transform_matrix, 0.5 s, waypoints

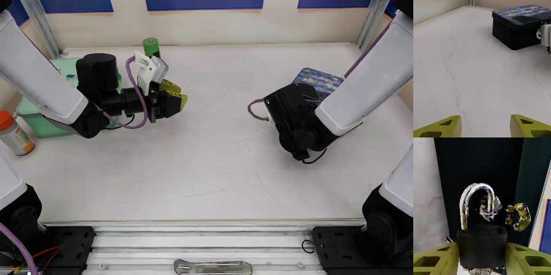R 300 -293 48, 71 -60 -38, 31 -22 93, 31. L 324 56 109, 47 -85 -23, -87 -48 1, 32. Camera -150 -21 477, 67 2 -74, 1 -100 -3
right matrix: 0.635 0.310 0.707 0.300 0.772 -0.219 -0.597 -0.293 -0.031 0.925 -0.378 0.048; gripper: 0.031
left matrix: 0.123 -0.874 0.469 0.324 -0.193 -0.485 -0.853 0.056 0.973 0.014 -0.229 0.109; gripper: 0.032

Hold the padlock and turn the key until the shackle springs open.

right matrix: 0.637 0.298 0.711 0.305 0.771 -0.232 -0.594 -0.289 -0.012 0.926 -0.377 0.051; gripper: 0.000
